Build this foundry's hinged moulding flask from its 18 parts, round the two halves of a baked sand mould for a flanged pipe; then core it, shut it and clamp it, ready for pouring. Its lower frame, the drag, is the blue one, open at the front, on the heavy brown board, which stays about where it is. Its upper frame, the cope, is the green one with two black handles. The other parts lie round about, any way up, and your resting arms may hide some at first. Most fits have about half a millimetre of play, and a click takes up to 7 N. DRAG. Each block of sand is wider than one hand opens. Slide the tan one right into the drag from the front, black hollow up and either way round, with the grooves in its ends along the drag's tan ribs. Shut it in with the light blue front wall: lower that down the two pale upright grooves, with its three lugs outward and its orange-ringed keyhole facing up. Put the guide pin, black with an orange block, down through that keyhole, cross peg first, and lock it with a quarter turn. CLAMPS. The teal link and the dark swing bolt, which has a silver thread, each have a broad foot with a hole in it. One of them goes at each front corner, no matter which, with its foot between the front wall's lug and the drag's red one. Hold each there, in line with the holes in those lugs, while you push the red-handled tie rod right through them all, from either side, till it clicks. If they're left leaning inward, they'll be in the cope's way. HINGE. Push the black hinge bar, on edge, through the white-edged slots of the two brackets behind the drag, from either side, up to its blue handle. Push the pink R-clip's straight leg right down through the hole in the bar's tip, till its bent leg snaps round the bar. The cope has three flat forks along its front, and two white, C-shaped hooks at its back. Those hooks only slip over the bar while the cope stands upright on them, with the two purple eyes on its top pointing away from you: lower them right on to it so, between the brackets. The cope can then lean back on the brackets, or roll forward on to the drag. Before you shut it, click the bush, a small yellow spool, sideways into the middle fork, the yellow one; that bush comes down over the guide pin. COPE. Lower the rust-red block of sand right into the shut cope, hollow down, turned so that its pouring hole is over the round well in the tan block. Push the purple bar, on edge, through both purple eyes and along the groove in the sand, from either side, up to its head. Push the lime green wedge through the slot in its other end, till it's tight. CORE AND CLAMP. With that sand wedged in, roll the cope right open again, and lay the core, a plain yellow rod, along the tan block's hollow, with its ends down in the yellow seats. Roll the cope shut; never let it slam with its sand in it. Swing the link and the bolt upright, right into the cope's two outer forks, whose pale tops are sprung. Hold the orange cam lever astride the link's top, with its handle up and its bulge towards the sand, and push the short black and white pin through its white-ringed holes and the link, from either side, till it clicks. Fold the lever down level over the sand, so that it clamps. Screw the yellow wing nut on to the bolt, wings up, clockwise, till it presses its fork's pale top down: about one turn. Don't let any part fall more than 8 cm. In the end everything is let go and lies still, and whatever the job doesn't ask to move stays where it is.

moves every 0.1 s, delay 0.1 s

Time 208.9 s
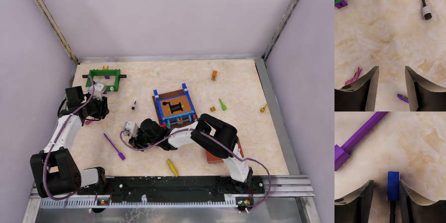C560 R445736338415551516518499598036 L416712371524568570593503464039

R513482500
R512480502
R510478503
R510478503
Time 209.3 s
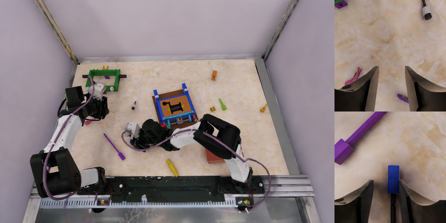C560 R447735336416551515517500599036 L416712371524568570593503464039

R510479503
R509482503
R508484504
R507486505
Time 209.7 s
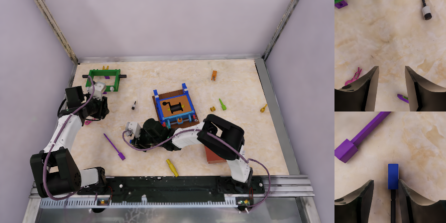C560 R448733336415551514517500599036 L416712371524568570593503464039

R506488505
R506487505
R506487505
R505488505
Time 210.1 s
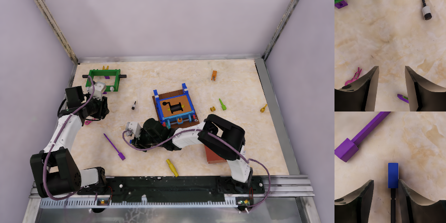C560 R449732335415551514517500599036 L416712371524568570593503464039

R503492505
R502498502
R501504500
R500504499
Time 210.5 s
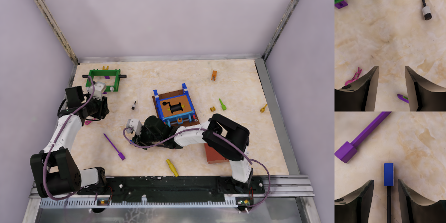C560 R450729337415551516518499598036 L416712371524567570593503464039

R500503500
R499502500
R499502500
R499502500
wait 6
R507489502500503500500 L505502494500506500500
R515476503500505499500 L510505489500512500500
R519470504499506499500 L512506486499515500500
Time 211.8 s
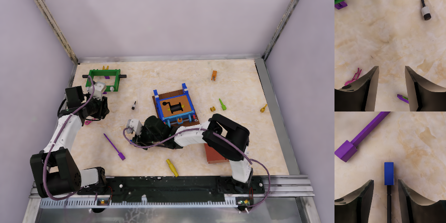C560 R450729337416551516518499598036 L416712371526567570593504462039

R526459506499508499500 L515511482498518501500
R531455509499510500500 L515516477496519501500
R535462508498512498500 L515518474495519501500
R541471507496514496500 L517519472494520501500
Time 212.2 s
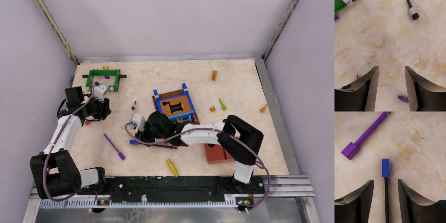C560 R455717338416550520522498598036 L419711370536565568586507449039

R545477507495515495500 L518521470493520501500
R546483507495515495500 L518522469493520501500
R550487508495516495500 L519522468493520500500
R551489508495517495500 L519523467492521500500
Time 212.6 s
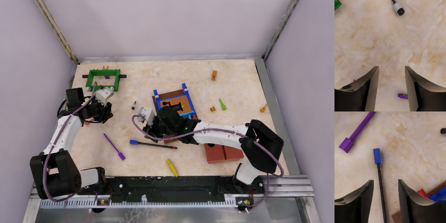C560 R468707341420552529533499594036 L423712366546565561574510434039

R551492507494517495500 L519523466492521500500
R552493508494517496500 L520525465491521500500
R553495508494517496500 L520525465491521500500
R551497507495517496500 L519525465491520499500
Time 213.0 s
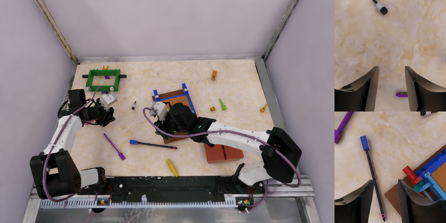C560 R479704343425554537544500590036 L426713362553566553563512423039

R552498506495517495500 L519526464490521499500
R552498506495517495500 L519526463489521499500
R551499506494517495500 L519525463489521499500
R553499506494517495500 L519523463489521499500
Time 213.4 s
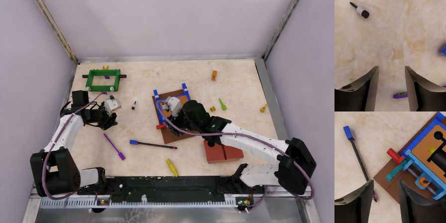C560 R495700347433557547558500582036 L430716357561568541546512412039

R553500504494517495500 L519521464490521499500
R551502503494516495500 L518519465490520499500
R552502502494516495500 L518518465491520499500
R552503503494516496500 L517517465491520499500
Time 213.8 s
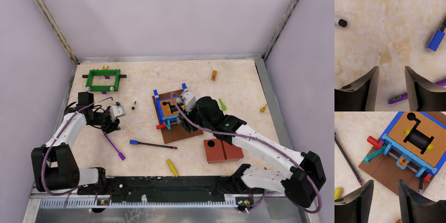C560 R507698350441559554568500574036 L434719353565570530531512406039

R551504502494516496500 L517515466491519499500
R551506502494516496500 L517516465490520499500
R550509500494515495500 L516515464490520499500
R548511500494514495500 L515514465490519499500
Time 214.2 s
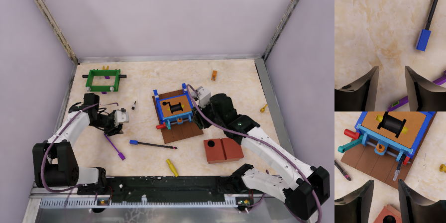C560 R524696354453562563580500560036 L438722348568571516511512401039

R546518500494513495500 L515513465490519499500
R543523499495511496500 L515512466490519499500
R538526499495509496500 L513511466490518499500
R526520497496506497500 L509509471491514499500
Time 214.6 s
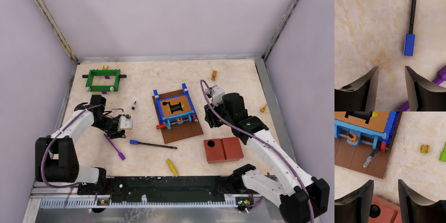C560 R536701356464566566588499548036 L442724344569572505495512401039

R518516498497503499500 L505506476491509499500
R513516498498502499500 L502504479491505499500
R513517499499503499500 L501504480490503500500
R510514500 L501504481490502500500
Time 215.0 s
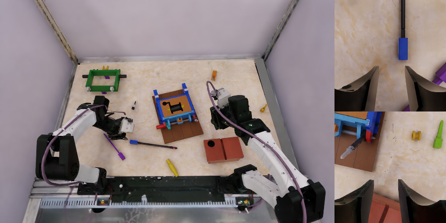C560 R544708355470570565591499542036 L443725342569572500486513402039

R507508503502502500500 L501504481490501500500
R507504505503502501500 L501504482490501500500
R506503505503502501500 L500503486492501499500
R506504504503501501500 L501501489495500499500
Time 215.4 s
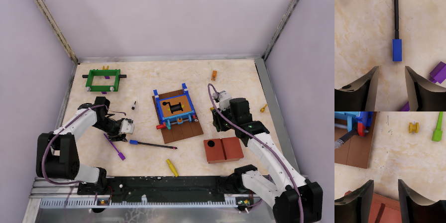C560 R546711355472571565591499541036 L443726340569572495485507401039

R505505504502501501500 L501500494
R504504504 L501499497
R502501504
R501500503
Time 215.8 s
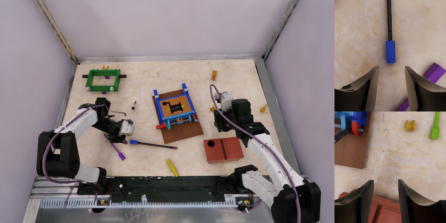C560 R547712356473570566592499539036 L444726338569572492485504401039

R500500502
hold
hold
hold
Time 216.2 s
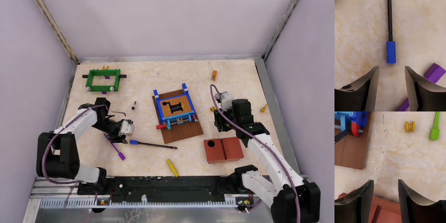C560 R547712356473570566592499540036 L444726338570571493485505401039

hold
hold
hold
hold
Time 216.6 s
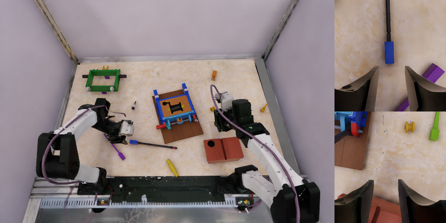C560 R547713356472569566592499540036 L444726337570571492485504401039

hold
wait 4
L505507501500500501500
L510513501500499502500
L512516501
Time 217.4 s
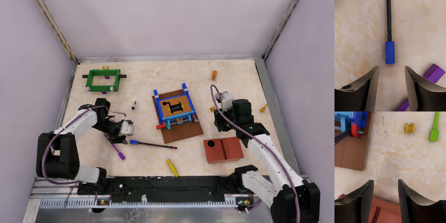C560 R547712356472569567592499540036 L444727337570571493485504401039

L510515503
L506513506501498502500
L505512506501498502500
L504513504
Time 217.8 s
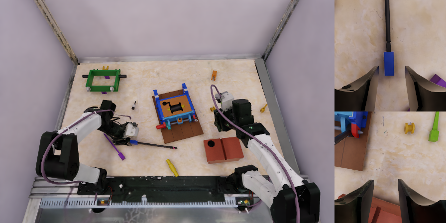C560 R547712356472569567592499540036 L448730337569572493485504401039

L503511503
L502512503
L501512503
L501513502
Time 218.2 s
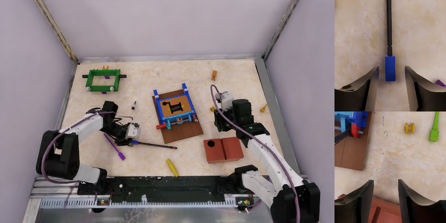C560 R547712356472569567592499540036 L449732337570572493486504401039

L500511502
L499508502
L499506502
L498505502
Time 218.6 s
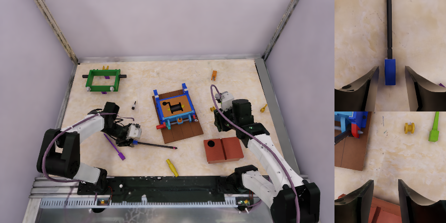C560 R547712356472569567592499540036 L450734337570571494487504401039

L498505501
L498505501
L498505501
L498504501
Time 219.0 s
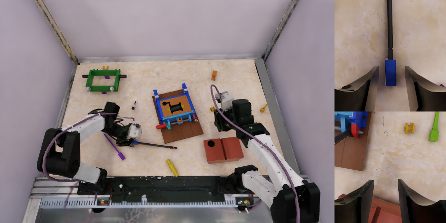C560 R547712356472569567592499540036 L450734337570572493487504401039

L497502501
L498501501
hold
hold
